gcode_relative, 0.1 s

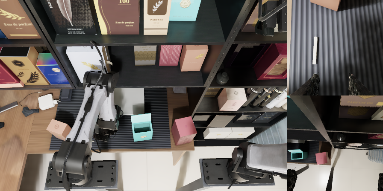R 276 -272 769, 47 0 -88, 0 -100 0, 94. L 256 287 76, 13 56 -82, 99 -6 11, 36. Camera -88 49 1132, 47 -1 -89, -2 -100 0

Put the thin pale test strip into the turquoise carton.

T2 G91 G1 X0.5 Y1.2 Z-2.7 A0.0 B0.2 C0.3 S36.0
